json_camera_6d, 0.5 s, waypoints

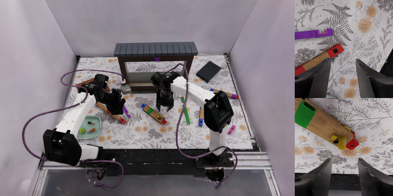R 89 61 950, -3 44 90, 100 7 0, 40. L -140 59 897, 62 27 73, 43 66 -61, 39. Camera 949, -2 -51 -86
{"right": {"position": [0.089, 0.061, 0.950], "rotation": [0.061, -0.897, 0.437, 0.998, 0.069, 0.003], "gripper": 0.040}, "left": {"position": [-0.140, 0.059, 0.897], "rotation": [0.653, -0.697, -0.296, 0.430, 0.663, -0.613], "gripper": 0.039}}

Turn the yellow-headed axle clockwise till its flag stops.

{"right": {"position": [0.077, 0.078, 0.952], "rotation": [-0.141, -0.850, 0.508, 0.990, -0.131, 0.057], "gripper": 0.040}, "left": {"position": [-0.171, 0.063, 0.912], "rotation": [0.593, -0.796, -0.119, 0.648, 0.560, -0.516], "gripper": 0.039}}
